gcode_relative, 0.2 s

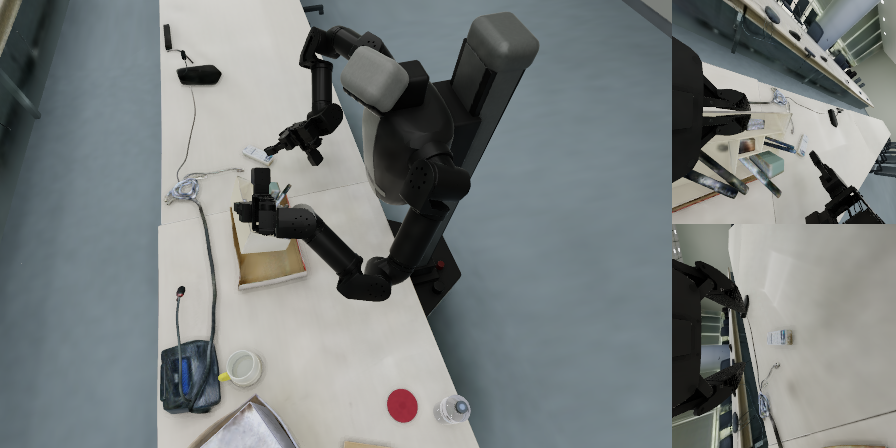R 364 -399 137, 54 -57 -62, 73 68 0, 92. L 505 -36 254, 33 -71 -62, -91 -6 -41, 3. Camera 379 680 1208, -13 -51 -85, -97 26 0

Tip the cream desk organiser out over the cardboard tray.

T1 G91 G1 X0.0 Y0.0 Z0.0 A0.0 B0.0 C0.0 S92.4
T2 G91 G1 X1.2 Y-0.9 Z0.4 A0.1 B-0.1 C0.0 S0.0
